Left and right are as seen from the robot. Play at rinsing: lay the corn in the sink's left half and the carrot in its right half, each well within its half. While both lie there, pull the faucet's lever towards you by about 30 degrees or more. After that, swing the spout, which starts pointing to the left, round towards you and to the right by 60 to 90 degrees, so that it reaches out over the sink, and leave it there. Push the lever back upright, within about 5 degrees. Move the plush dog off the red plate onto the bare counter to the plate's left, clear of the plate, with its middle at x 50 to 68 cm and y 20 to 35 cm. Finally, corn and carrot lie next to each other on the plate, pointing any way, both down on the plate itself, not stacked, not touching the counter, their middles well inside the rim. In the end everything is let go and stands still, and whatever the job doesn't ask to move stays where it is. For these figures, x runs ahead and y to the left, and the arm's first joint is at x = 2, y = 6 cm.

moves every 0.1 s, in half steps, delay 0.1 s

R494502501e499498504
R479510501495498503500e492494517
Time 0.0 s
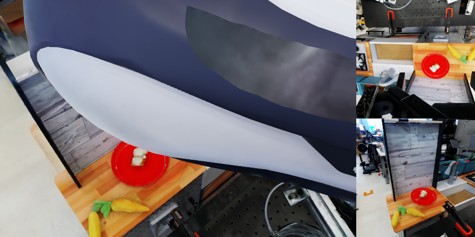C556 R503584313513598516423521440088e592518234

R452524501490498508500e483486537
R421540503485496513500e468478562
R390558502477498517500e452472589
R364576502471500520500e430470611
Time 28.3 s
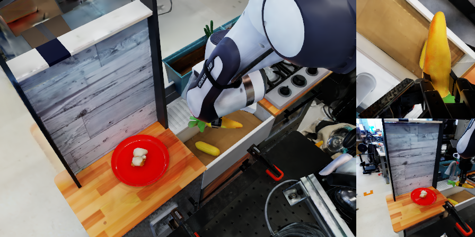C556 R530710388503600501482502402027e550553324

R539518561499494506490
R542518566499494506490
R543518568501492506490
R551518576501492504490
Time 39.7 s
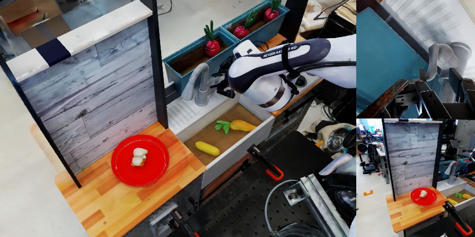C556 R529712431446574539489539409038e607593336

R516510477
R515510479
R515510479
R515510479
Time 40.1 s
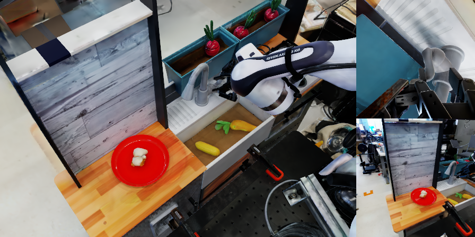C556 R531713428446575538488538408038e609593336

R513510482
R510508486
R507506489
R504504493
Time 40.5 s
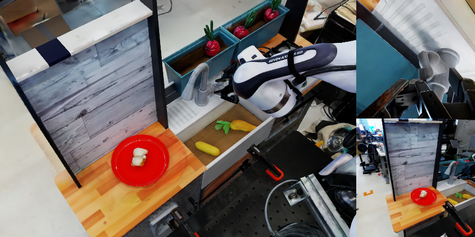C556 R532714427446575538488538408038e610593335

R504504493
R503504495
R503504495
R501502496
hold
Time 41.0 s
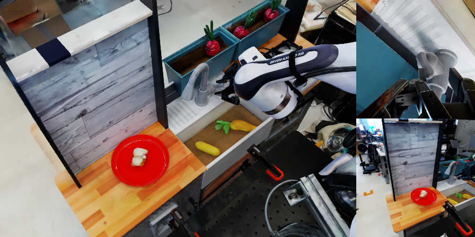C556 R533714426446575538487538408038e611593335

hold
R496498501
R496498501
R498498501
R498498501
hold
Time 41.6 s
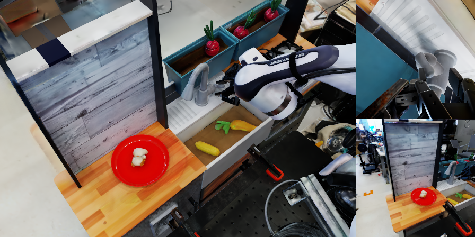C556 R533714426445574538487538408038e611593335

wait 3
R510454509
R519406515
R515372514497496495500
R511354505493490488500
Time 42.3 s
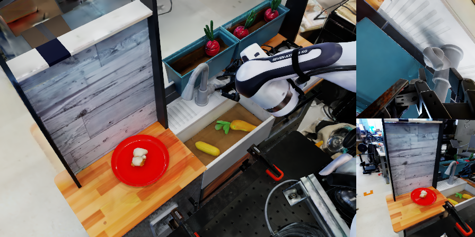C556 R533708429444573541485539409038e612590334

R500352492486484480462
R491354486485484476462
R464374481484484473464
R437394480484486473473
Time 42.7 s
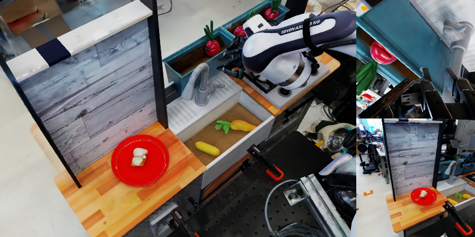C556 R532688431445576536492537408022e610573332

R419436478486488474482
R414468481487492476491
R423488487491494479500
R430506483492496484500
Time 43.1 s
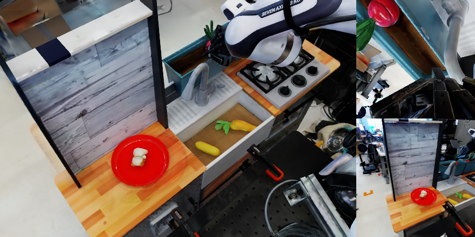C556 R519678428450582527502533406000e597561331

R435516478495498488500
R444518476496500491500
R479510466498502493500
R510498459499504496500
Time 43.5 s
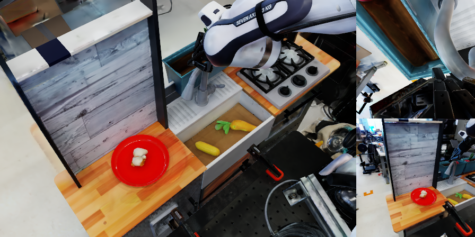C556 R508682423453585523507530405000e588559333

R542492455
R560488455501504496500
R564484458
R558482463
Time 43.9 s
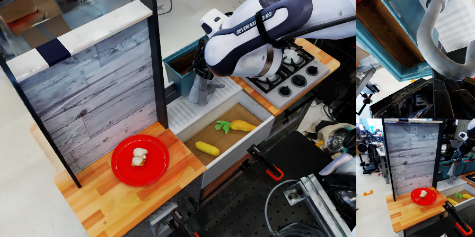C556 R510684418454585524505529405000e589558332

R550482471
R542482479
R536484486
R533484490
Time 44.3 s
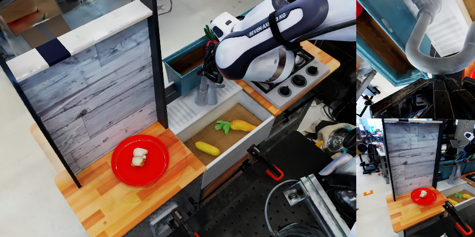C556 R516683415454586524504529404000e593555330

R531486491
R531486493
R530484495
R524484495
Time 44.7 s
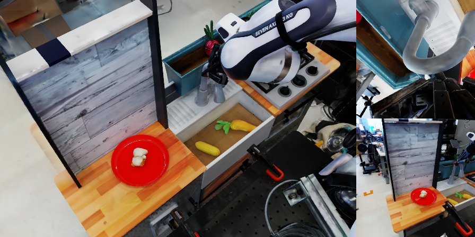C556 R520683414454586524504528404000e595555329

R519484498
R513484499503496497500
R511484498503496497500
R509484498503496495500
